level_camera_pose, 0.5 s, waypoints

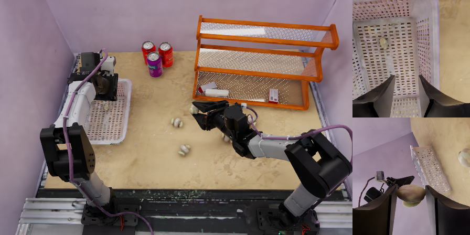R 42 810 514, -52 30 80, -6 92 -38, 42. L -288 813 577, 5 85 53, 100 0 -10, 35. Camera 963, -4 86 51, 100 4 0
R511702378448530580494592462042 L428703394505585553600500490035

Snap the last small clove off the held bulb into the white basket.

R510702378447528580494593463000 L466696380536535586593494464036
